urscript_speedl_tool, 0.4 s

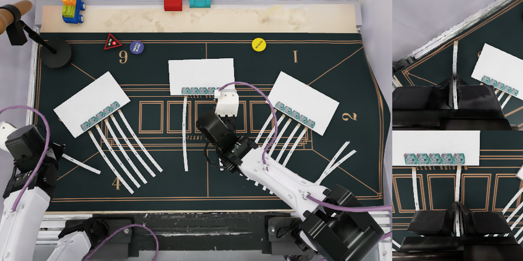R 83 791 123, 1 76 65, 100 1 -2, 8. L -432 752 37, -56 76 33, 50 -1 86, 8. Camera 813, 1 99 12, 100 -1 0

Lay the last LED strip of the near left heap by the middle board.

speedl(in_tool([0.000, 0.000, 0.000, 0.00, 0.00, 0.00]), a=5) # right
rq_move(252) # right
speedl(in_tool([0.001, 0.001, 0.000, 0.00, 0.00, 0.00]), a=5) # left
rq_move(253) # left
